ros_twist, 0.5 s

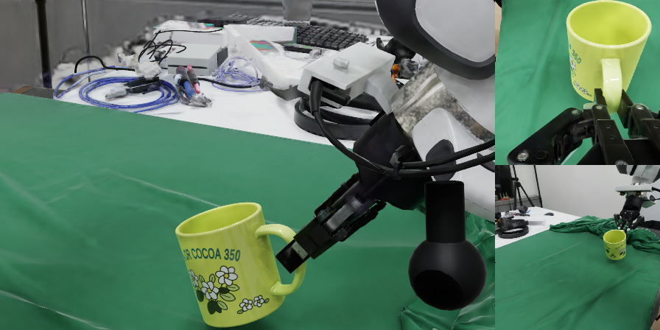R 410 -185 107, -6 64 -77, 100 -2 -9, 18. Camera -152 -398 459, 83 39 -40, 42 -91 0

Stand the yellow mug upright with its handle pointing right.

twist: {linear: {x: 0.000, y: -0.027, z: -0.055}, angular: {x: 0.45, y: -0.10, z: 0.07}}
gripper: {position: 0.000}
